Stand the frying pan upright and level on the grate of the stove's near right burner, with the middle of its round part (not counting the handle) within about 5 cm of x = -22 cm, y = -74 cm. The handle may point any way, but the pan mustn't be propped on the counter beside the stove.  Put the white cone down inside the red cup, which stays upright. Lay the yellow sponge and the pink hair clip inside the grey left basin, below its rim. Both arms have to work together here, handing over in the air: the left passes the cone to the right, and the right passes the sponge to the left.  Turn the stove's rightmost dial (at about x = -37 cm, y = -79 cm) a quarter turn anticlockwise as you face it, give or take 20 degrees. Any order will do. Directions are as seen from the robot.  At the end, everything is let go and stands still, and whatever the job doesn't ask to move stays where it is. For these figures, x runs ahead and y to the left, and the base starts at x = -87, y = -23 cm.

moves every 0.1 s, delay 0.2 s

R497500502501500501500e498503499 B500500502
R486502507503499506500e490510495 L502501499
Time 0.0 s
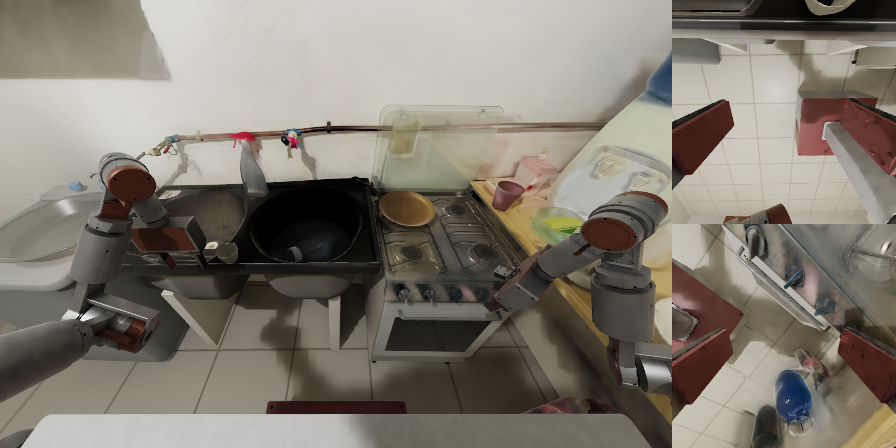C541 R608638331499598522578487561084e647629286 L395632353501600500600499500084e370618308 E500541

R476502515507499511500e481519490 L502502499
R469501522511500515500e472526485
R469499527513502518500e465531478
R477498530515505520500e459534472
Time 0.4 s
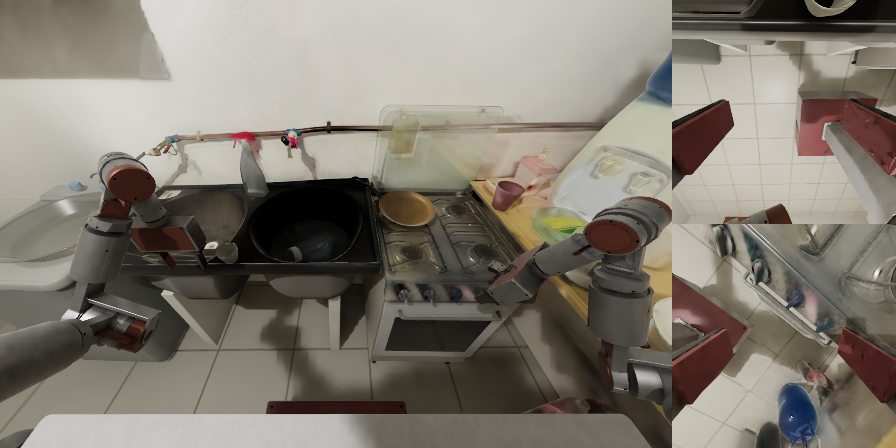C541 R600637339486593533580491559084e640635283 L395631353501600500600499500084e370618308 E500541

R491500531515510519500e454535464
R509505528514515517500e451533459
R529513521513519514500e451529453
R548525510509523510500e452524449
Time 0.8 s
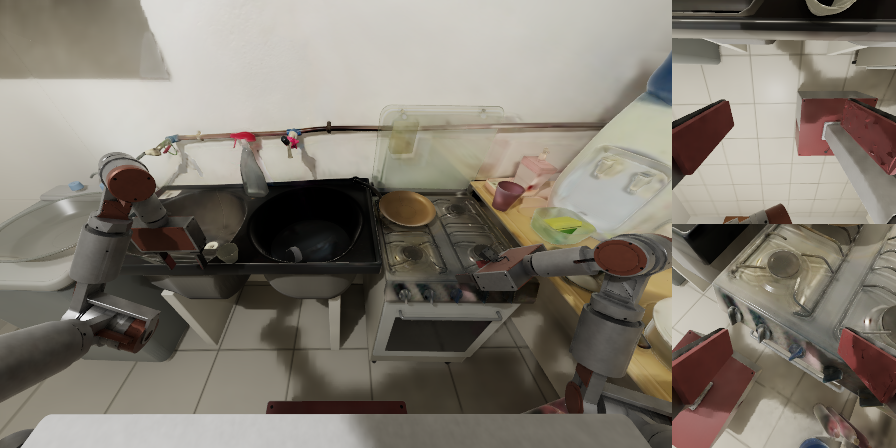C541 R598635354470576558589500546084e624647270 L395632353501600500600499500084e370618308 E500541

R562536496505525506500e454518449
R568544482502524502500e457513450
R567548470499522499500e462508454
R559546464497519498500e468504461
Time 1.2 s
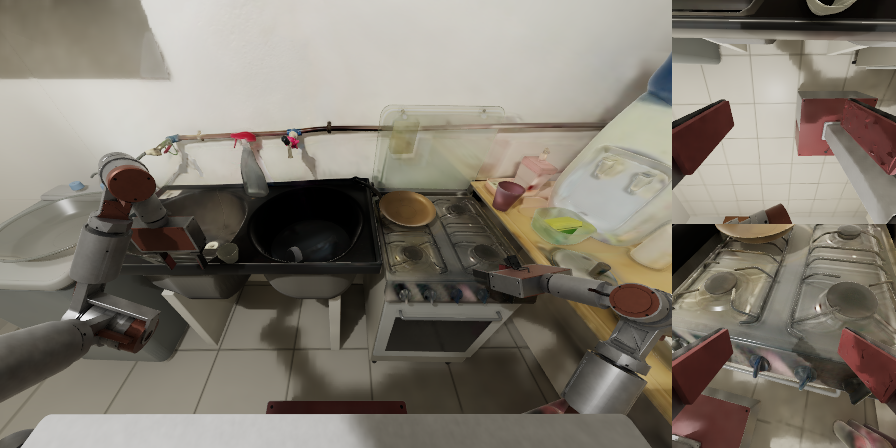C541 R623646354488566574599503513084e606656251 L395632353501600500600499500084e370618308 E500541

R544538466496514498500e476502471
R525525476496508499500e486500482
R507512488498503500500e494500492
R499505496
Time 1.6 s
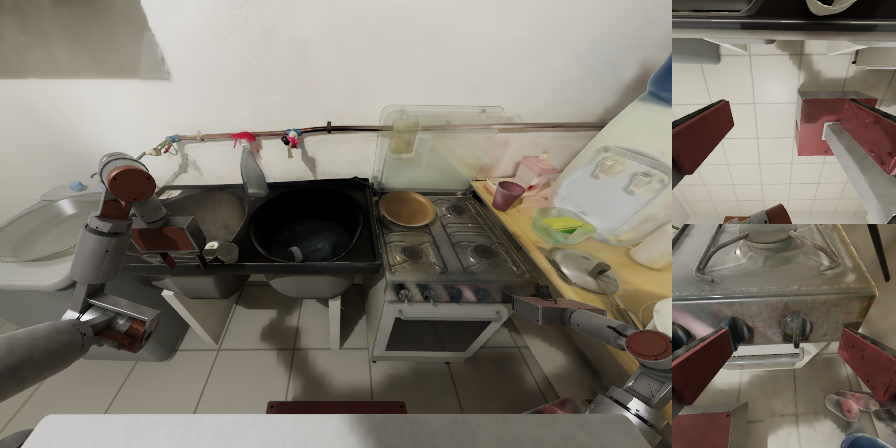C541 R642660343505568573600500493084e596657239 L395632353501600500600499500084e370618308 E500541

R498503498
R498503498
R497503498
R497504498
R499502498
hold
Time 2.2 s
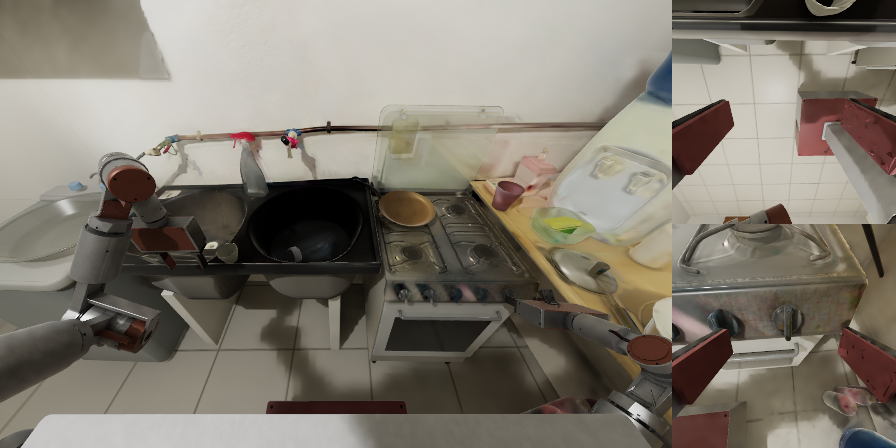C541 R644661342507569572600500491084e595657238 L395632353501600500600499500084e370618308 E500541

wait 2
R501506503500500500495 L499500501501502499500
R502511506500500500495 L498501502502504498500
R503516510500500500489 L496502504505509497500e472495490
R504521514500500500489 L495504506508514495500e462495484
